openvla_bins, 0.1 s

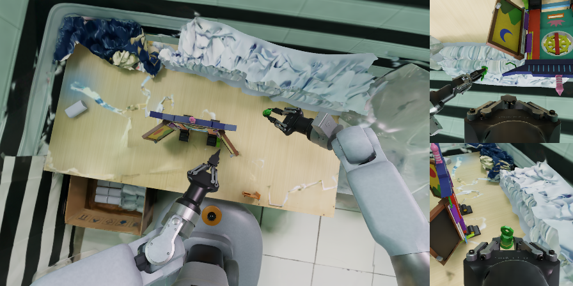R 187 -105 764, -57 -37 73, 55 -84 1, 23. L 12 26 635, 43 -74 52, -90 -41 15, 0. Camera 987, -1 -6 -100

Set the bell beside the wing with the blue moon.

108 141 130 124 130 106 0 128 128 128 128 128 128 0
